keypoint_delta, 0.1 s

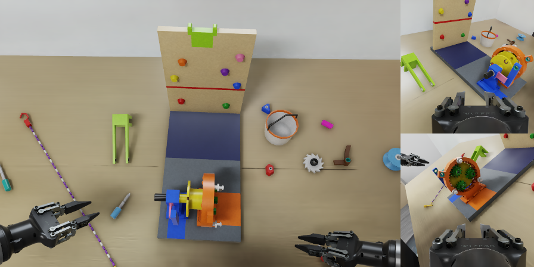R 234 811 120, -85 47 23, 48 50 72, 27. L -246 744 181, 68 56 48, 67 -20 -72, 36. Camera 913, 0 90 45, 100 0 0

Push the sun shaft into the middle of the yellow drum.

R535501452518523535524506528 L500500500497501503503499497
